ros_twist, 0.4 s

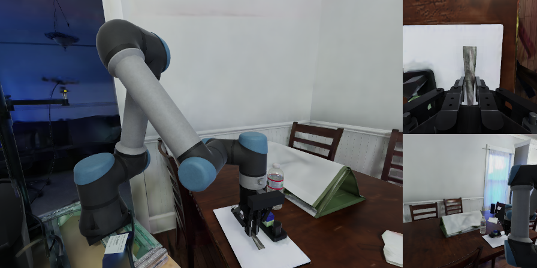R 293 -409 74, 0 -1 -100, -85 53 -1, 14. Camera -125 -614 485, 70 68 -22, 69 -73 -5

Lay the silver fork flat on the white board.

twist: {linear: {x: 0.000, y: 0.000, z: -0.011}, angular: {x: 0.00, y: 0.00, z: 0.00}}
gripper: {position: 0.000}
